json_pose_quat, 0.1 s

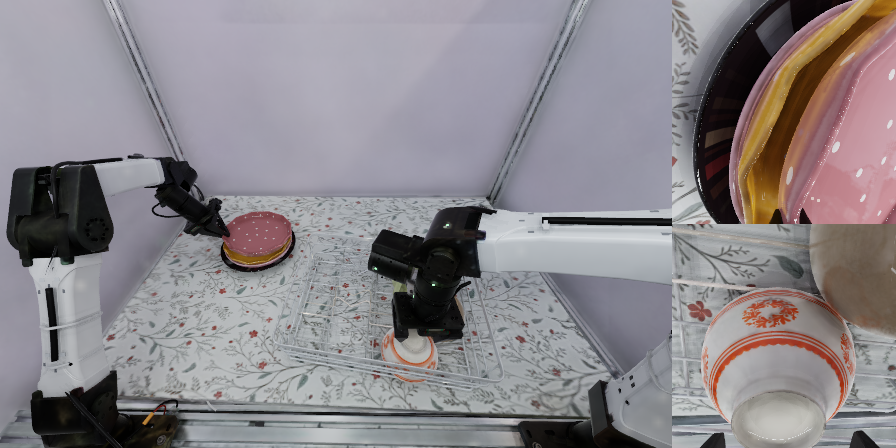R 144 -134 109, -2 -2 -100, -1 -100 2, 63. L 454 345 83, 9 -50 -86, 18 -84 51, 6. Camera -93 8 579, 77 2 -64, 2 -100 -1
{"right": {"position": [0.144, -0.134, 0.109], "rotation": [0.008, 1.000, -0.005, -0.009], "gripper": 0.063}, "left": {"position": [0.454, 0.345, 0.083], "rotation": [0.265, 0.959, 0.098, 0.022], "gripper": 0.006}}

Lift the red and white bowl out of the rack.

{"right": {"position": [0.144, -0.130, 0.098], "rotation": [0.003, 1.000, -0.005, -0.007], "gripper": 0.062}, "left": {"position": [0.450, 0.348, 0.068], "rotation": [0.269, 0.958, 0.100, 0.020], "gripper": 0.000}}
